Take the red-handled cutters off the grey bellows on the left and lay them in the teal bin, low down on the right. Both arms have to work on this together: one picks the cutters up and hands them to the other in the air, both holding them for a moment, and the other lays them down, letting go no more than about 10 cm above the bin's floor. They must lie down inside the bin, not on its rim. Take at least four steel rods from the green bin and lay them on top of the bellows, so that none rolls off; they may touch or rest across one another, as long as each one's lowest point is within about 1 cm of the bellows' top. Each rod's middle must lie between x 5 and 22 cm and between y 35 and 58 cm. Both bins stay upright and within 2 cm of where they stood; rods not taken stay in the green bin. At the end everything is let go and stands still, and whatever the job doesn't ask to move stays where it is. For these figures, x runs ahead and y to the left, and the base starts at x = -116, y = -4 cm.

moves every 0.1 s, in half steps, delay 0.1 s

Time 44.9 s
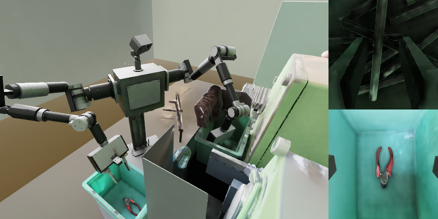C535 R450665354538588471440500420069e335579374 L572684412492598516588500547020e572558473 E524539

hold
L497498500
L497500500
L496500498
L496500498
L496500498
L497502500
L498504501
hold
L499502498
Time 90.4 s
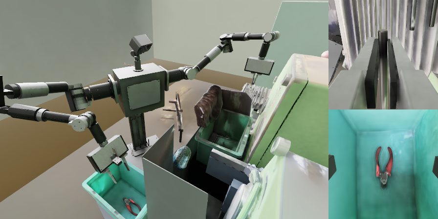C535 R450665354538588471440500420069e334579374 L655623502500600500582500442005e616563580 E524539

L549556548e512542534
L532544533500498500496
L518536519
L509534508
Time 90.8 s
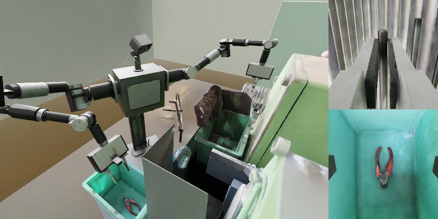C535 R450665354538588471440500420069e334579374 L665635513500600501583500444005e619572587 E524539

L503532503
L501530502
L498516501
hold
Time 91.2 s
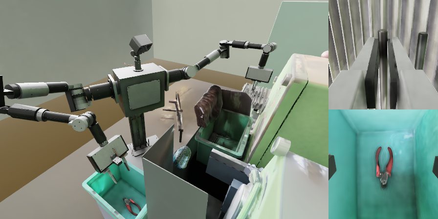C535 R450665354538588471440500420069e334579374 L665640513500600501582500443005e619574588 E524539

hold
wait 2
L500500500500500500514
L500500500500500500511
hold
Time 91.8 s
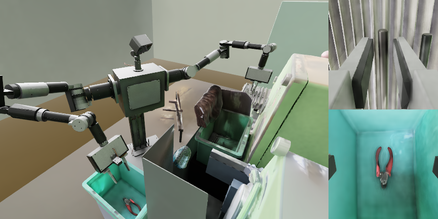C535 R450665354538588471440500420069e334579374 L665641513500600501582500443015e619574588 E524539

hold
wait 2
L502482499
L500466500
L506440498503500497540
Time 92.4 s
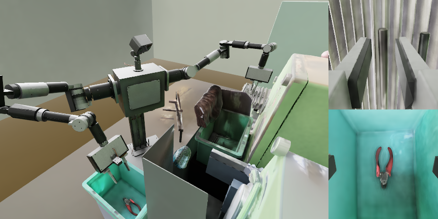C535 R450665354538588471440500420069e335579374 L665638513500600501582500443016e619572587 E524539

L510416497508500494540
L520402489516500487540
L527394489523500484526
L524408488523500484507
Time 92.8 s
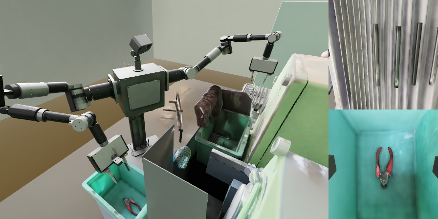C535 R450665354538588471440500420069e335579374 L669618512508599511582500443081e615562578 E524539

L520424489520500487500
L513448494514498492500
L509466495508498494500
L506484498
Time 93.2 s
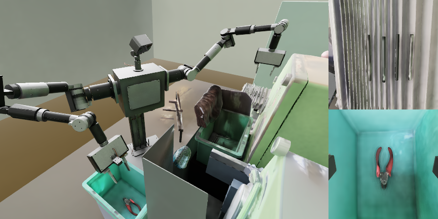C535 R450665354538588471440500420069e335579374 L672606511514597521583500444081e611551567 E524539

L503494500
L500498500
hold
hold
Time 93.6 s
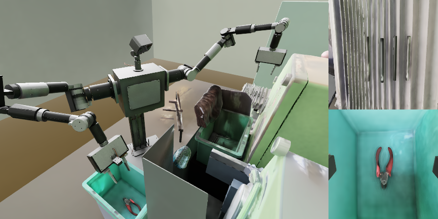C535 R450665354538588471440500420069e335579374 L672605511515596521583499444081e610550565 E524539

hold
hold
hold
hold
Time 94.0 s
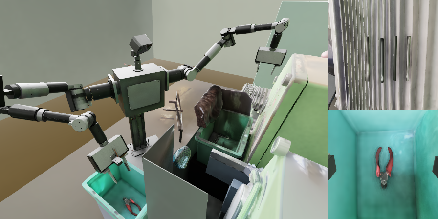C535 R450665354538588471440500420069e335579374 L672605511515596521583500444081e610550565 E524539

hold
hold
hold
hold
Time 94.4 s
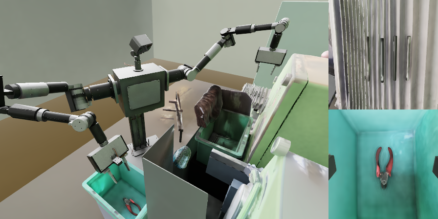C535 R450665354538588471440500420069e335579374 L672605511515596522583500444081e610550565 E524539

hold
hold
hold
hold
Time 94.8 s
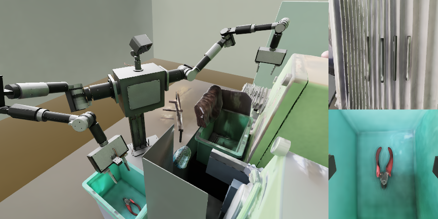C535 R450665354538588471440500420069e335579374 L672605511515596522583500444081e610550565 E524539

done
